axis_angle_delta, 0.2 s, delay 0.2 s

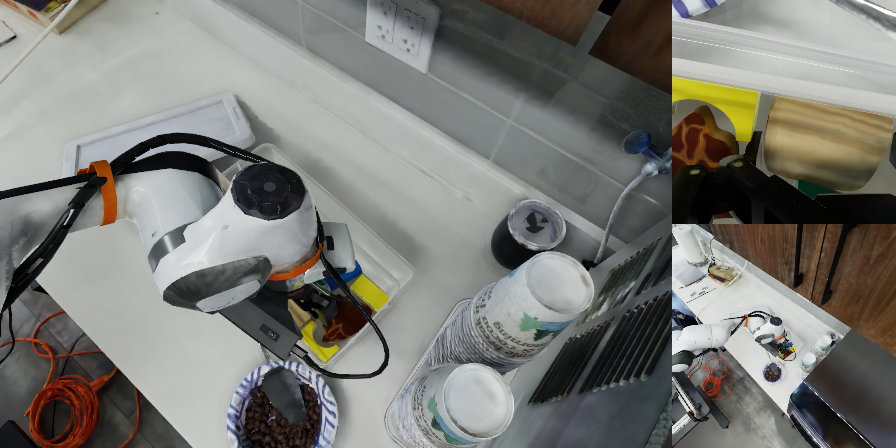R 705 -334 2, -2 1 -100, -7 100 1, 88. Camera 577 -527 707, 35 29 -89, 63 -78 0

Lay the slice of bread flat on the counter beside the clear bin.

position: 0.3 -0.1 -0.2; rotation: -0.20 -0.98 0.04 1.0; gripper: 3.7
